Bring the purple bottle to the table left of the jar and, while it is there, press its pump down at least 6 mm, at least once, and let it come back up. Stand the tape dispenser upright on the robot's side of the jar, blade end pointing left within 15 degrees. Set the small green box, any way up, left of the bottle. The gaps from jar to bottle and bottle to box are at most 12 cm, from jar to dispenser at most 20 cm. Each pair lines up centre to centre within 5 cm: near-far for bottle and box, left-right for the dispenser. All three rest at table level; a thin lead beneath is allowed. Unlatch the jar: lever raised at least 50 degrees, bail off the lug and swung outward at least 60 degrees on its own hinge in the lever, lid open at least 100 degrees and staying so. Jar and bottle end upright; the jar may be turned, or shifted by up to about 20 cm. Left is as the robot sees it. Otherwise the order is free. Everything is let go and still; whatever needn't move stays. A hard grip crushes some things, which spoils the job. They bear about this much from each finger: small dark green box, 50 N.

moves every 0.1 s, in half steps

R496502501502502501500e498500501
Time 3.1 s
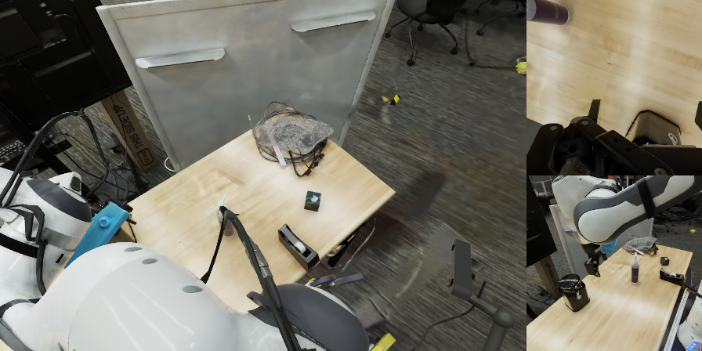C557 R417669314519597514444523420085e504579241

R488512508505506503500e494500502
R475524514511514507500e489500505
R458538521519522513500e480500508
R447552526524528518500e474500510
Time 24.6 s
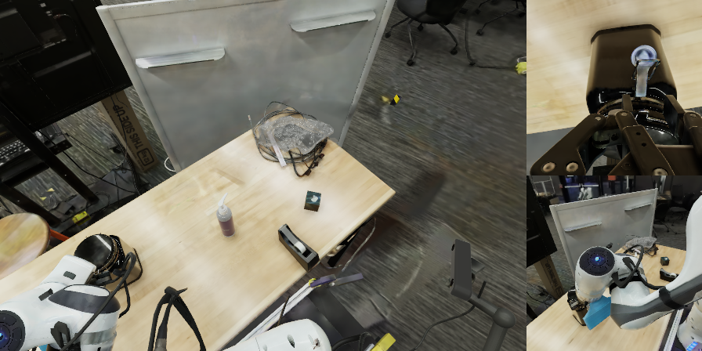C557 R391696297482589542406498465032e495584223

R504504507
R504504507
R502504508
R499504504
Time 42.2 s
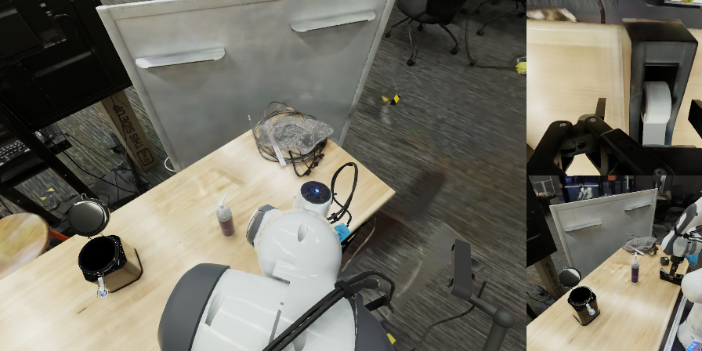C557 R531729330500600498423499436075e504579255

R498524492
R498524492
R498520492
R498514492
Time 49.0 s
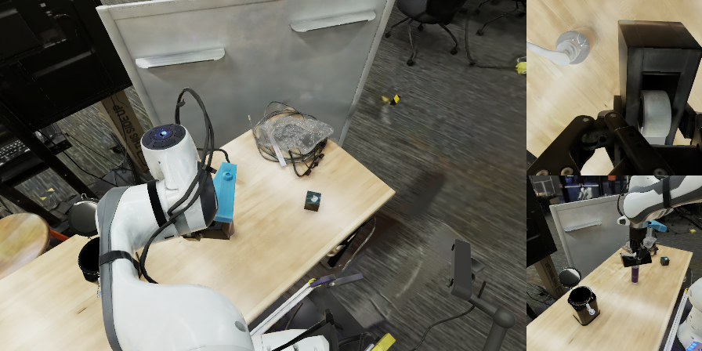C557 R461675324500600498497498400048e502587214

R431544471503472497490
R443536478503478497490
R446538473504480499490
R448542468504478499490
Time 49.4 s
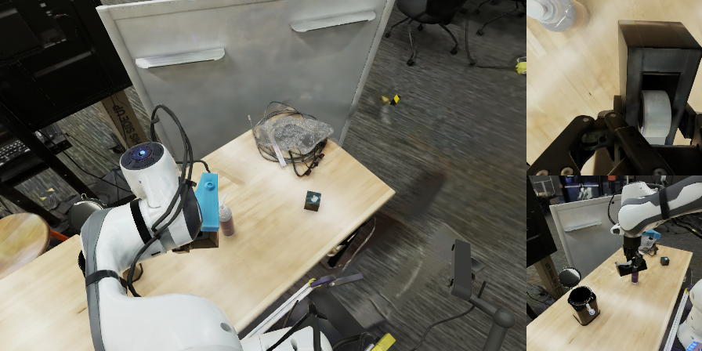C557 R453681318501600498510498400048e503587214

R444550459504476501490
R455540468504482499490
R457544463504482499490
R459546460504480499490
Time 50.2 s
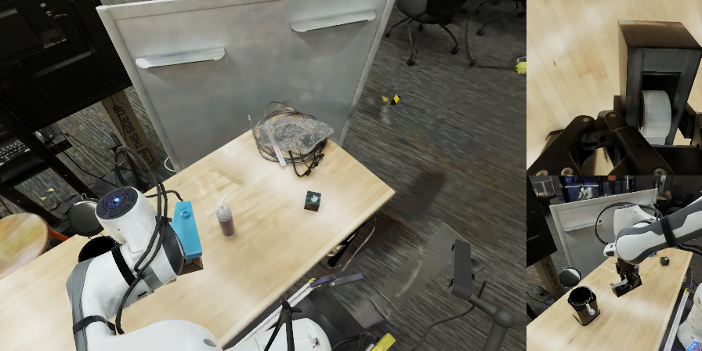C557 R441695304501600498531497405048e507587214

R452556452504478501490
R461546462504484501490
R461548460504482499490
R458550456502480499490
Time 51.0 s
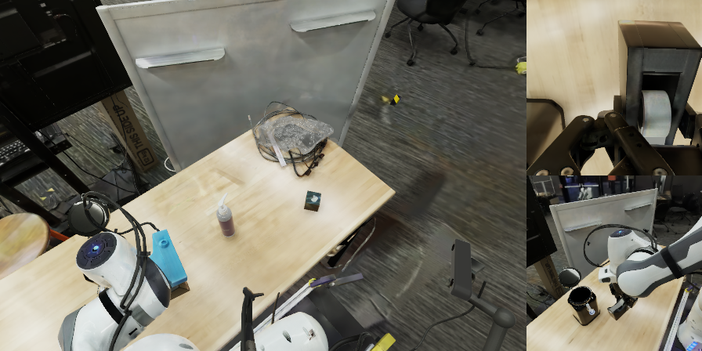C557 R431709289502600499549498413048e507584220

R450558446502478501490
R457548455502482501490
R459556456501484502490
R461558460501484502490
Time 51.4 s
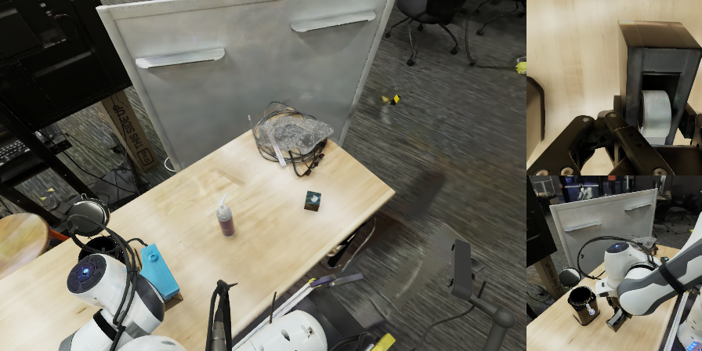C557 R426715283502600500557499418048e504583224

R461562460501484502490
R467552466500488500490
R474550477500492500490
R479546487
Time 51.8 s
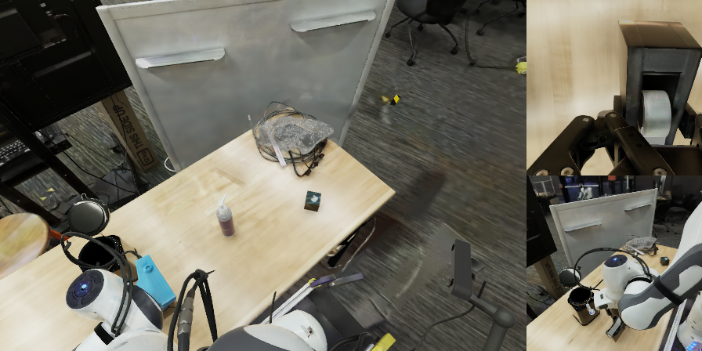C557 R423723277501600499563498422048e497581232

R484542496
R489538499e455498539
R490534501
R490528501
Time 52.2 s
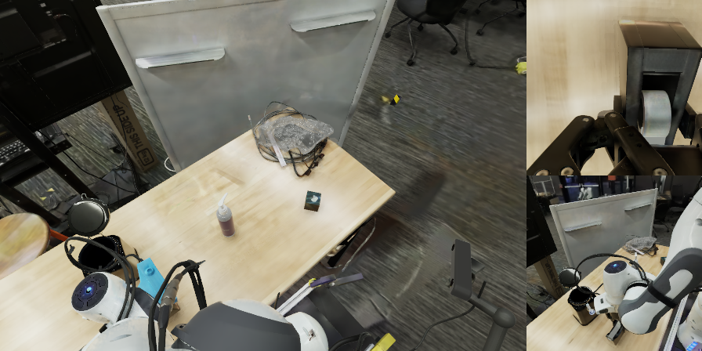C557 R422728277501600498564498423048e493580237

R489526499
R489524499
R489524497
R489520497
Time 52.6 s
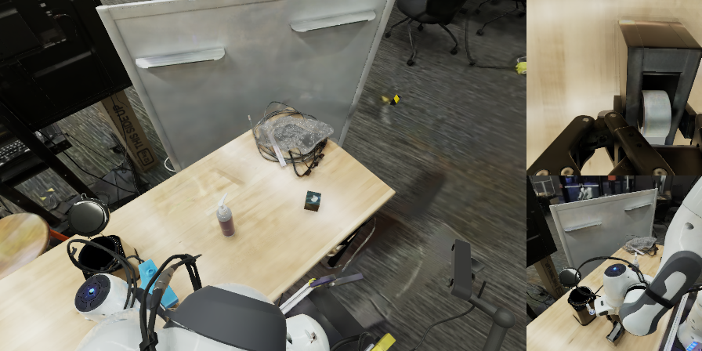C557 R422731277502600499564498423048e490580241

R489514497
R489508497
R489504499
R489502499
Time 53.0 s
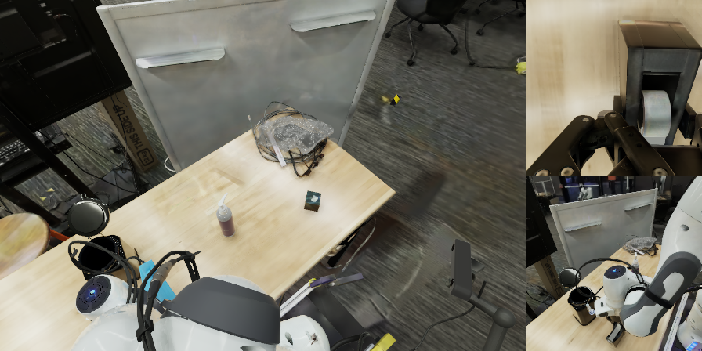C557 R422733277502600499564498423048e489580242

R489502499
R489502499
R489502499
R489502499
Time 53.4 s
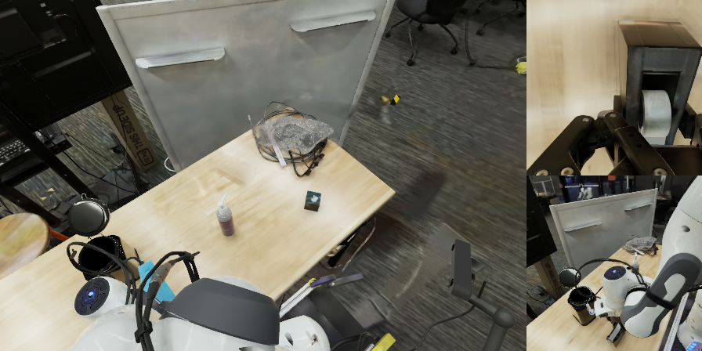C557 R422733277502600500564498423048e488580242

R489502499
R489502499501504502528
R489500499501504502528
R489500499501504502528
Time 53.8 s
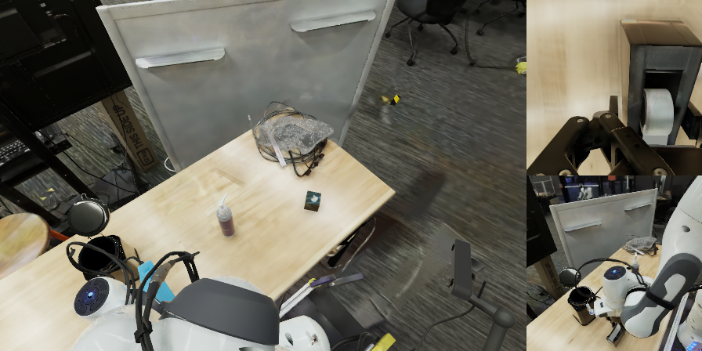C557 R421732277501600500564499423059e488580242

R494502495498504501520
R498504494498502501512
R501506496
R501504496
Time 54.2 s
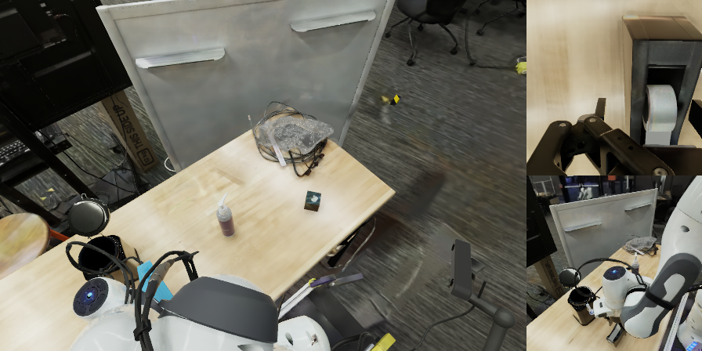C557 R421733277501600500563500422076e488580243

R501504498
hold
hold
hold
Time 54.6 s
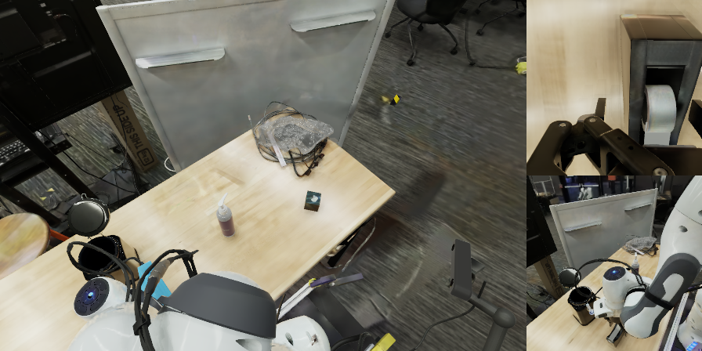C557 R421733277501600500563499422076e488580243

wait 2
R502460499
R502420499
R502372499
R502336501
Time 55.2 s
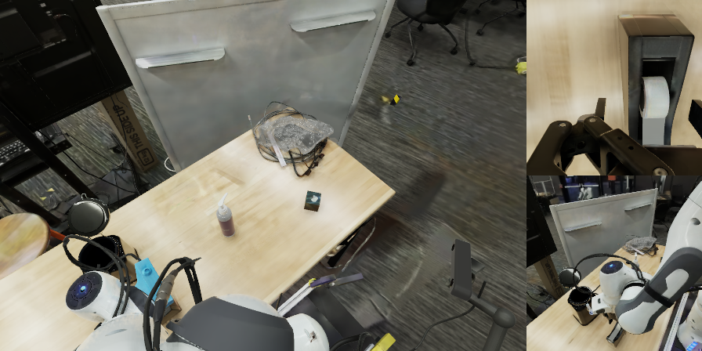C557 R420725277503600498561497421076e493581236

R504316499505496503500
R507360496503494503500
R510362491501494504500
R510362486497494505500
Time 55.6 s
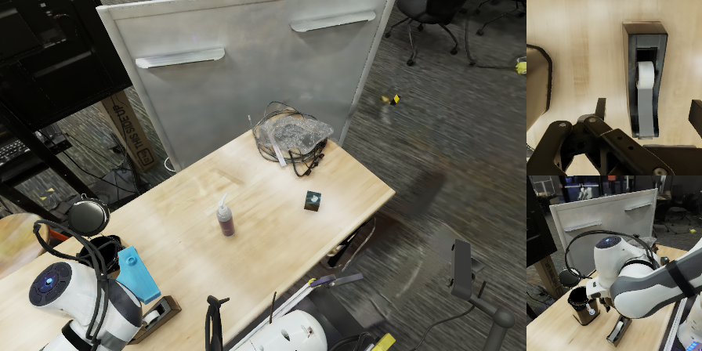C557 R420706279503600502561500421076e506584220

R508346485495494504500
R507330488497494503500
R507326488499492502500
R509326487499492502500
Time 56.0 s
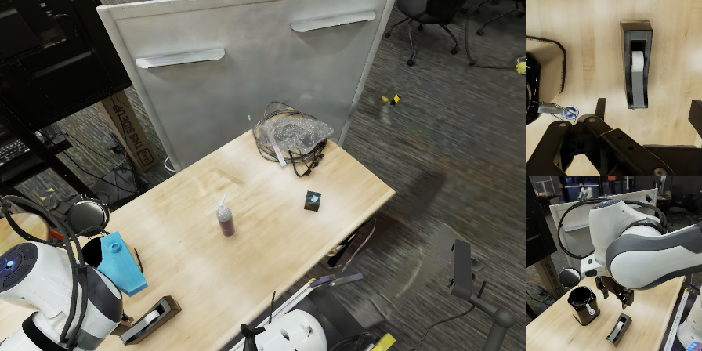C557 R420681278502600501560500420076e515589211

R510328486496492501500
R511338488496492501500
R509346489496494501500
R508394491496494499500
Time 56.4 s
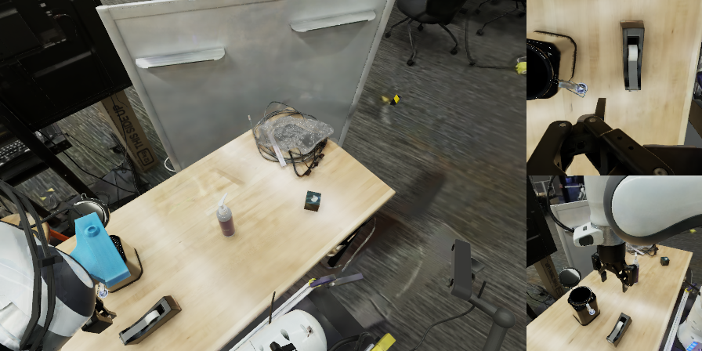C557 R420658278501600502561501421076e518592208

R508438491496494499500
R508472493495496497500
R508488493495496497500
R508492493495496497500
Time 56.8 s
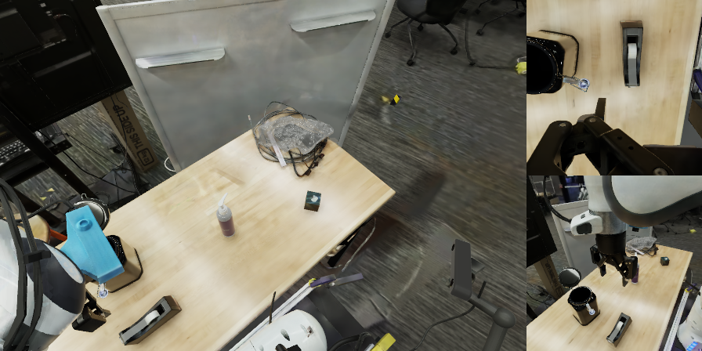C557 R420654278501600502561501421076e518592208

R506492492495496497500
R505492494496496499500
R503492497
R501496498
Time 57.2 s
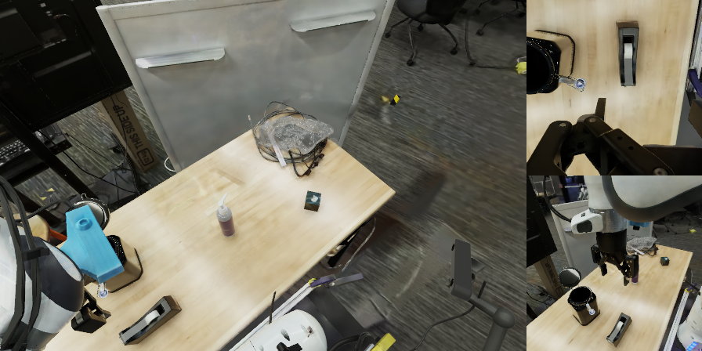C557 R421653277501600500561499421076e518591209

hold
hold
hold
hold
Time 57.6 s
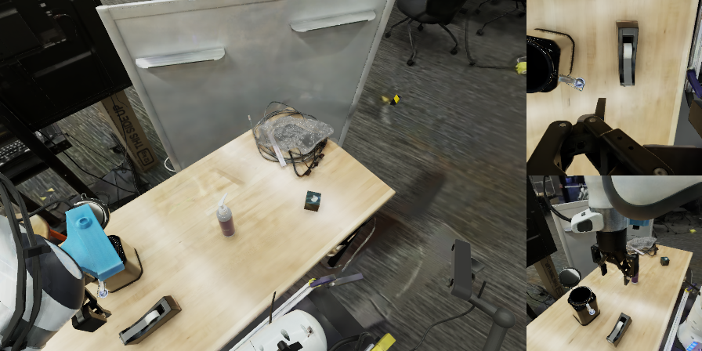C557 R421653277501600500563499422076e518591209

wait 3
R500502515e495496504
R503506560499510502500e477486515
R514512628497520505500e450472536
R535524711496532507500e423456563
R571542782497544509500e402446597
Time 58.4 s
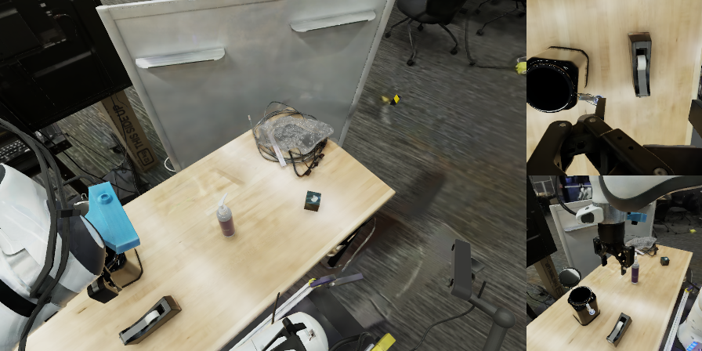C557 R423653289499600499557500418076e515589211

R559538722495534506500e420454587
R600554746495540506500e422454614
R656568768499548504500e431460638
R631552711501538504500e451472607
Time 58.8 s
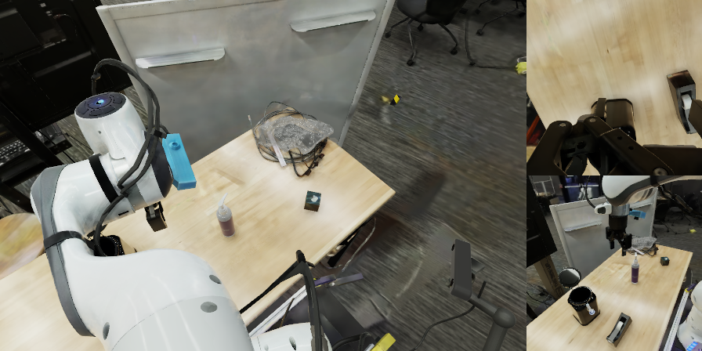C557 R439661327495600498537500407076e503582225

R698574724501544502500e461476633
R635552649500530500500e477486597
R711576666503540497500e490490618
R783600663503548495500e508496636
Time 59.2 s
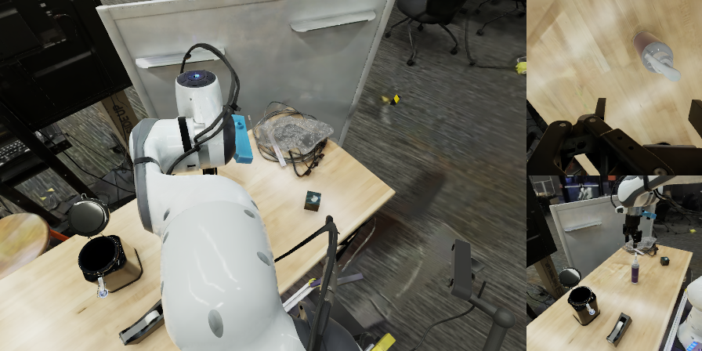C557 R472673357495600498513499401076e499579244

R734580623503538497500e510500608
R775598601501540496500e526506620
R787604570500540494500e541514615
R713576548502528493500e534512584
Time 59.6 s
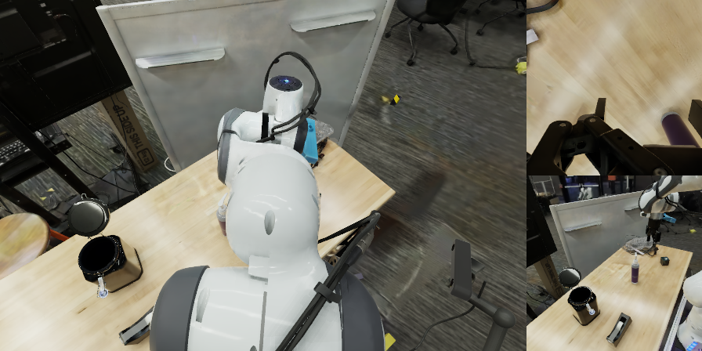C557 R515688371497600499491498400076e503580260

R714576525500528494500e540516578
R685566509502524491500e538516564
R647550503502518491500e533514546
R593530503503510495500e519508528
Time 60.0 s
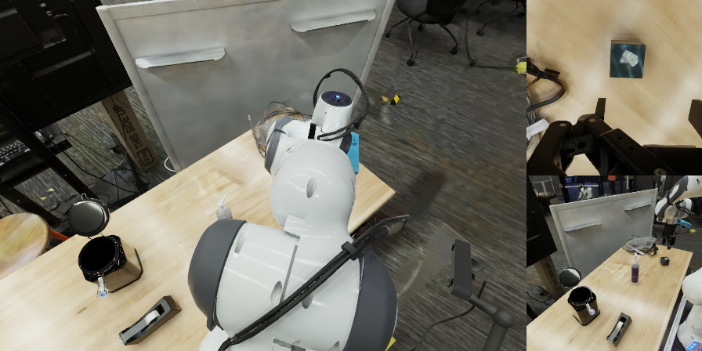C557 R543699370499600497478497402076e508582269

R541510511503504497500
R511496515
R500490515506500498500
R500492513
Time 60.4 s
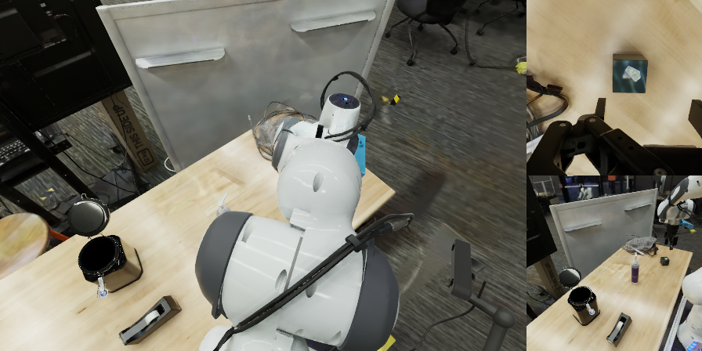C557 R546700371500600497477497403076e509583271

R499492511
R498494507
R497496505
R498496501
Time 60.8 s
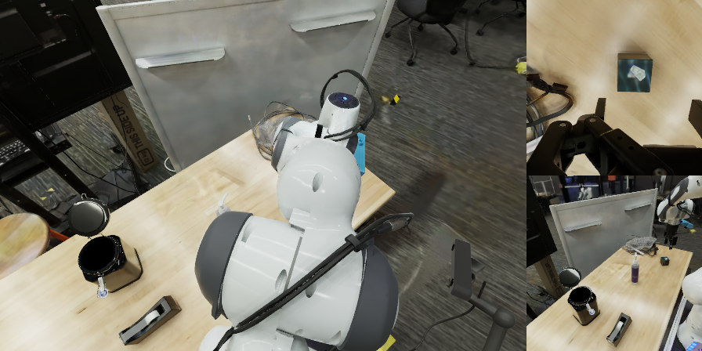C557 R546700372500600499477499403076e509583271

hold
R499498496
R501498496
R501498496
R501498496
R499498496
R499500496
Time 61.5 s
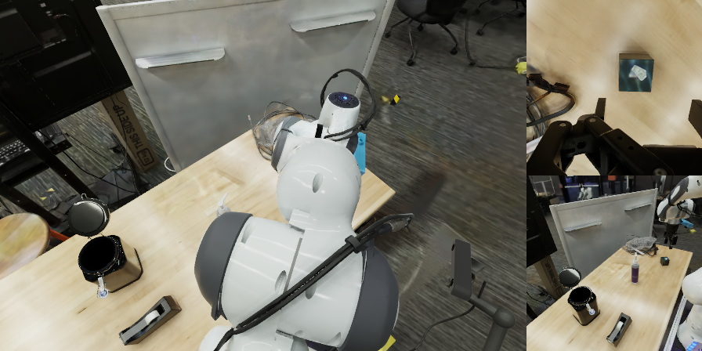C557 R546699372500600499477499403076e509583271

R499502496
R499502496
R499502496
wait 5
R499528502
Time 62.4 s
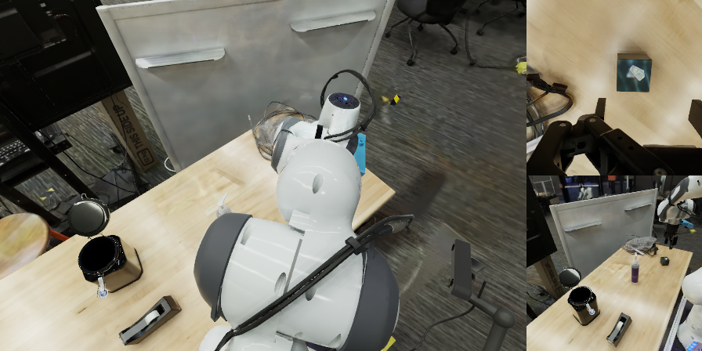C557 R546700371500600499477499403076e509583271

R499556502
R499584502
R500604506
R501596510
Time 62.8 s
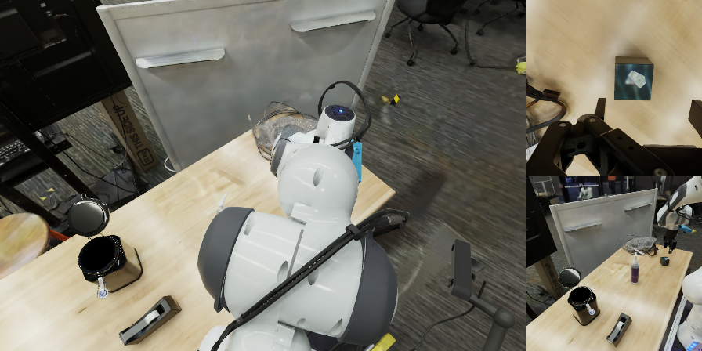C557 R546707370501600500477500403076e510583273

R502594512
R502586514
R500578515
R502566514
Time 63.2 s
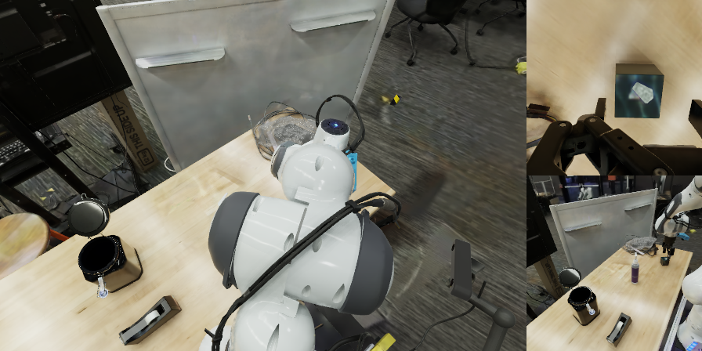C557 R546720371501600499477499403076e512586281

R502556512
R502548512
R502542512
R501536510
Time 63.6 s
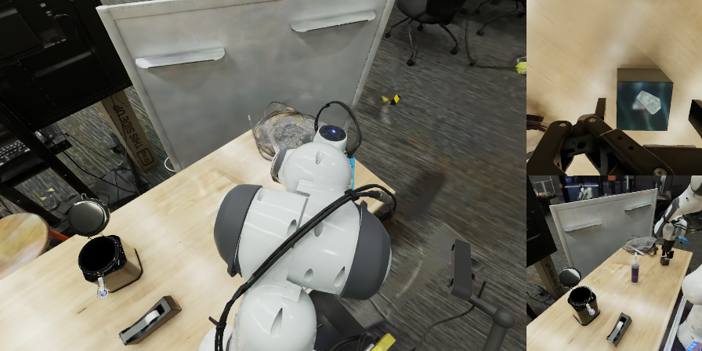C557 R546726371501600499476499403076e513588284

R501534510
R501532510
R501532510
R503532510
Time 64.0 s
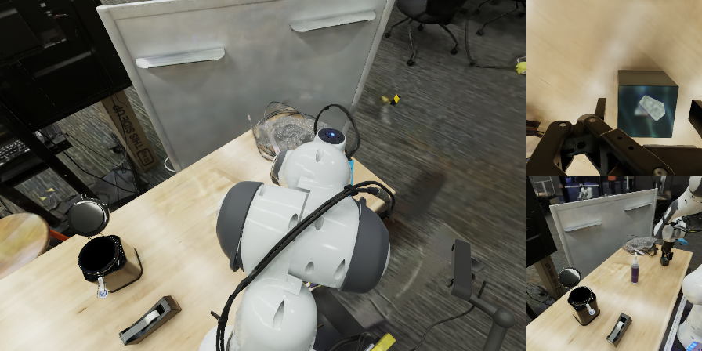C557 R546729371501600499476499403076e513589286

R503526510
R502522508
R503516510
R501514510
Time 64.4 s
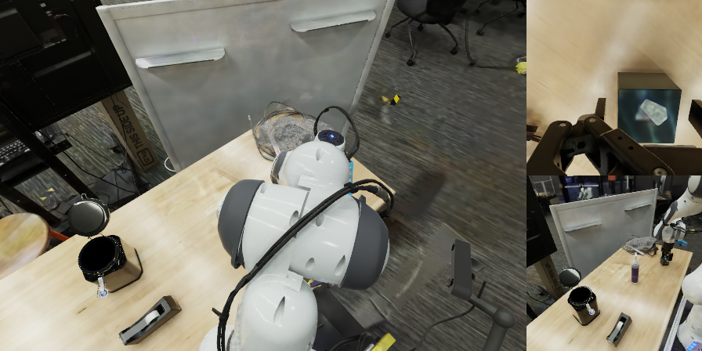C557 R546730371501600499476499403076e513590287

R501512510
R501512510
R503512510
R503508510
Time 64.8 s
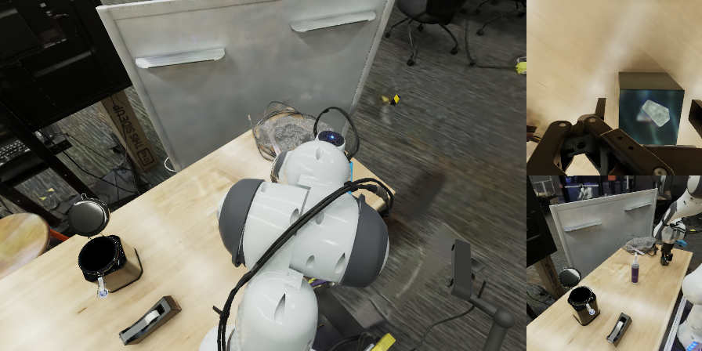C557 R546732371500600499476499403076e514590288

R504506507
R504502505
hold
hold
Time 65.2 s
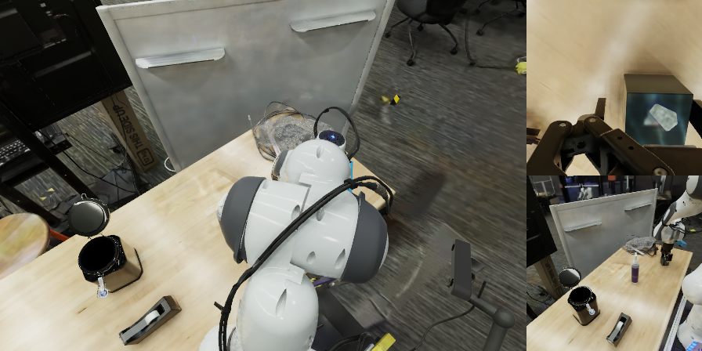C557 R546732373500600499477499403076e514591289

hold
R499498496
R499498496
R499498496
R499498496
R499498496
R499498496
R499498496
R499498496
R499498496
R499498496
R499498496
R499498496
R499498496499500498460
R499498496499500498460
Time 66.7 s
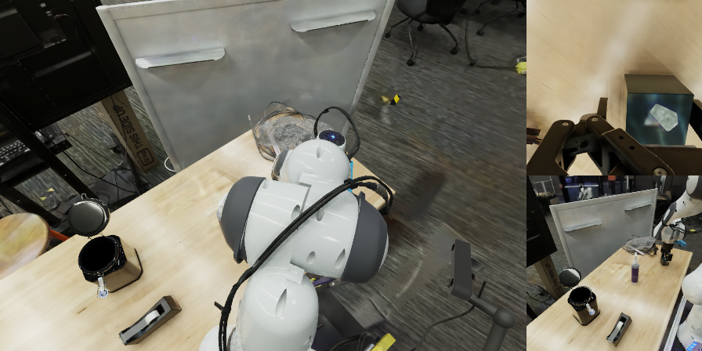C557 R546732372500600499477499403068e514591289

R499498496499500498460
R499496498499500498460
R499496498499500498460
R500496500499500498460
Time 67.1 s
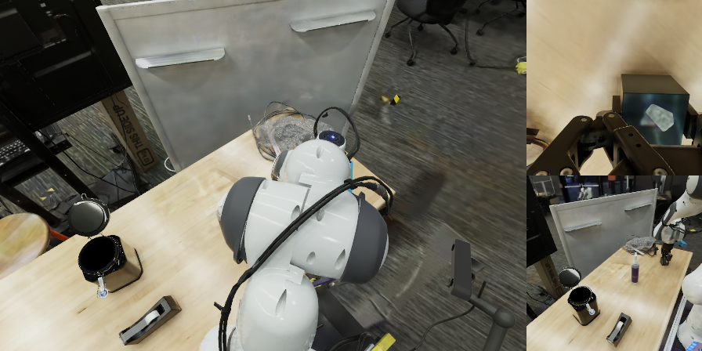C557 R546732372500600499477499403050e514591289

R500498500499500498460
R500498500499500498460
hold
hold
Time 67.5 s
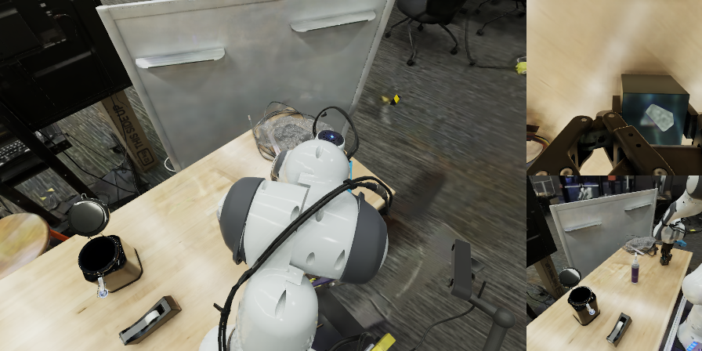C557 R546732372500600499478499403050e514591289

hold
hold
R499460498
R495420497
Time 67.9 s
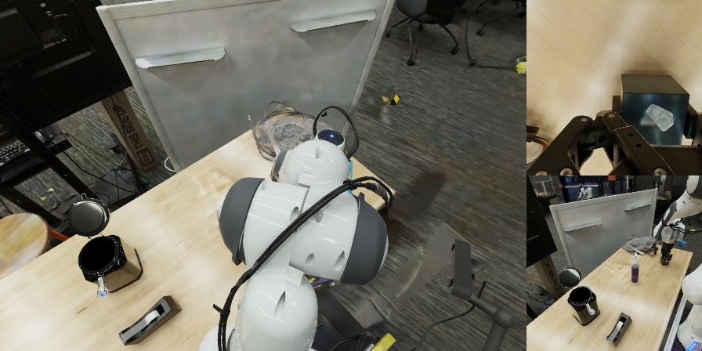C557 R546730372501600498477499403050e513590287

R469384486
R442364476
R419360462
R406364451
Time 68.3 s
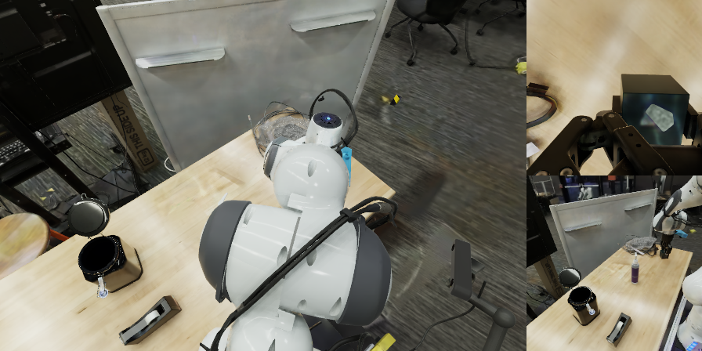C557 R539712370501600498477498403050e509584274

R400370445
R400374445
R402376444
R402376446
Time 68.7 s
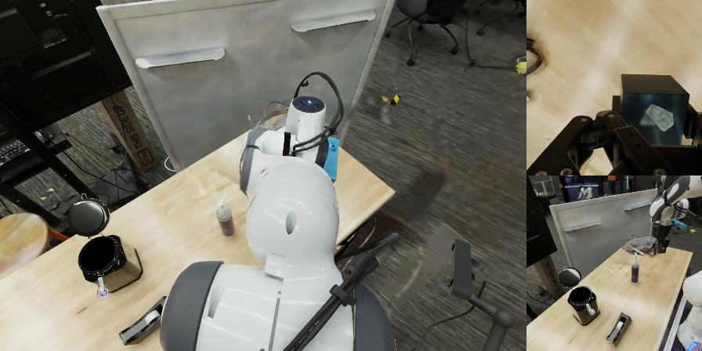C557 R524693362501600498477498403050e504580256

R403380448
R399382449
R392392447
R383400446
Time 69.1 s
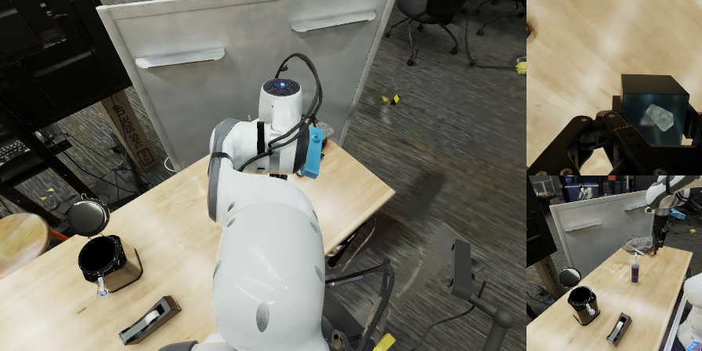C557 R510675354502600498477498403050e500580239

R387422451
R393440457
R401454463502500506490
R423470475502500506490
